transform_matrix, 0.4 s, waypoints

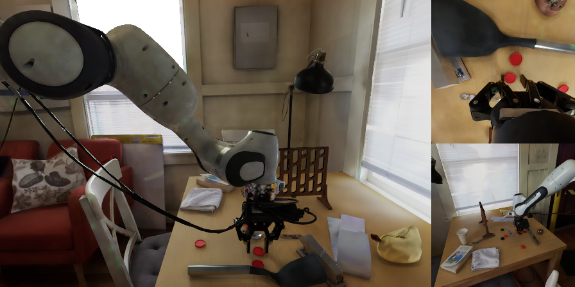R 665 -207 16, -3 1 -100, -71 71 3, 49. Camera 187 -515 458, 70 68 -22, 69 -72 -3
matrix: -0.706 -0.708 -0.026 0.665 -0.709 0.706 0.013 -0.207 0.009 0.027 -1.000 0.016; gripper: 0.049

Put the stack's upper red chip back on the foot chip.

matrix: -0.705 -0.710 -0.007 0.670 -0.710 0.705 0.001 -0.209 0.004 0.006 -1.000 0.014; gripper: 0.048
